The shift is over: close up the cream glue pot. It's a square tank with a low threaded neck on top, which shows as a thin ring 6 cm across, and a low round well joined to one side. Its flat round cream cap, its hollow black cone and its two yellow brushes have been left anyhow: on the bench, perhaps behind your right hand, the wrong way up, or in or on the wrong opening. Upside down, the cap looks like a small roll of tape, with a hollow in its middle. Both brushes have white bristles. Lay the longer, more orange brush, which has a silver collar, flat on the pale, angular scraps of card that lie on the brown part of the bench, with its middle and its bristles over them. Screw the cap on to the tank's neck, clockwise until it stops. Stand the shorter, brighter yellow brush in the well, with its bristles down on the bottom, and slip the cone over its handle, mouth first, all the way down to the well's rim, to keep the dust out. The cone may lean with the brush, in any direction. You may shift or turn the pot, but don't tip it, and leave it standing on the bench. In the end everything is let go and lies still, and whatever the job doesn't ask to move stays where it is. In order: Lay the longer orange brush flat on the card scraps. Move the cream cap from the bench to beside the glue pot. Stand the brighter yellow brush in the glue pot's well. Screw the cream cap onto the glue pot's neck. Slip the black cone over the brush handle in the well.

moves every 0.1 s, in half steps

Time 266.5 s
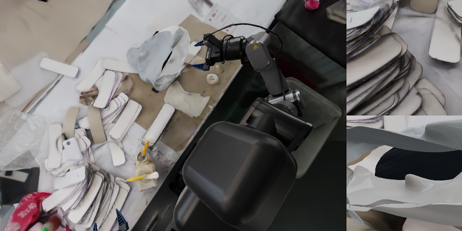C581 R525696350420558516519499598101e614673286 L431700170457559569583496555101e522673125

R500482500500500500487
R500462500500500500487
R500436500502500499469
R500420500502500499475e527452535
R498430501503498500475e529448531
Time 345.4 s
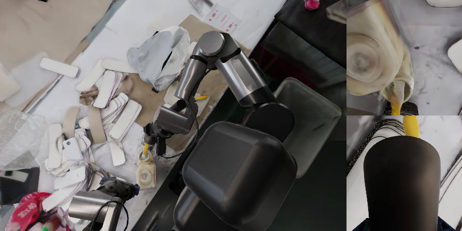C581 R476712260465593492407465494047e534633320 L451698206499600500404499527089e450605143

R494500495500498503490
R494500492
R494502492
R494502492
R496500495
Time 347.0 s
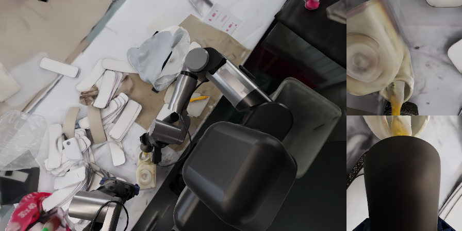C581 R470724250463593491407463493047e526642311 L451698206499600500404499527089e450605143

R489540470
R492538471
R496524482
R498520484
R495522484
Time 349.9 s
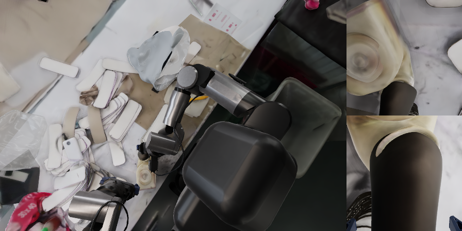C581 R466736240464593491407464493070e520651301 L451698206499600500404499527089e450605143

R506484501
R510468503
R511450504
R515442506
R516430511
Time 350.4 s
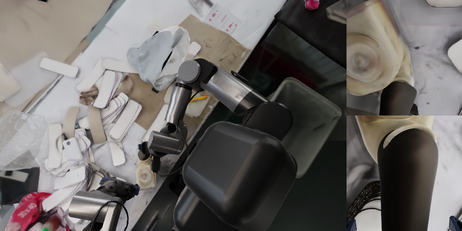C581 R470727241465593491407464493070e521645305 L451698206499600500404499527089e450605143

R514422515
R509412521
R508404524
R507406525e509414528
R508412524e512410526
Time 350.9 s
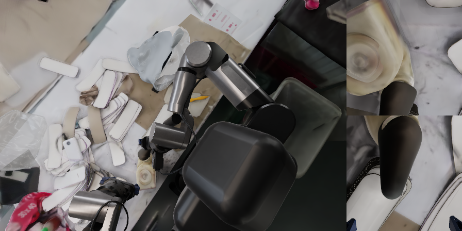C581 R475706247466593490407465493070e523631312 L451698206499600500404499527089e450605143

R506434523
R504454518
R503478510
R498490504e504480502
Re500484500
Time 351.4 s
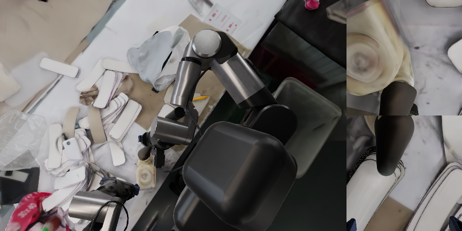C581 R476698250465593491407464493070e526623314 L451698206499600500404499527089e450605143

hold
hold
hold
hold
hold
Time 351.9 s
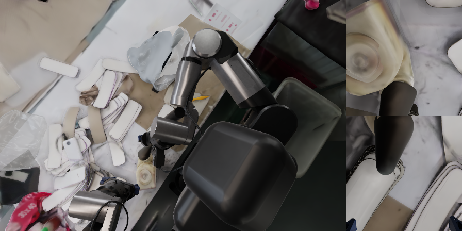C581 R475698250464593491407464493070e526622314 L451698206499600500404499527089e450605143

hold
hold
hold
hold
hold
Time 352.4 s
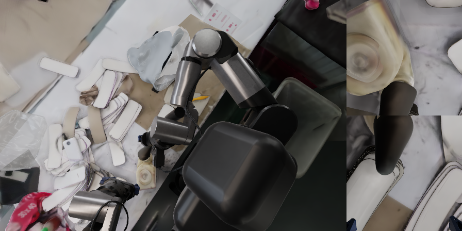C581 R475698250464593491407464493070e526622314 L451698206499600500404499527089e450605143

hold
hold
hold
hold
hold
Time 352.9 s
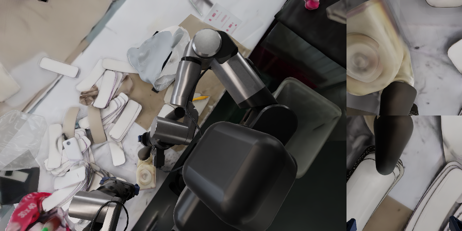C581 R475698250464593491407464493070e526622314 L451698206499600500404499527089e450605143

done
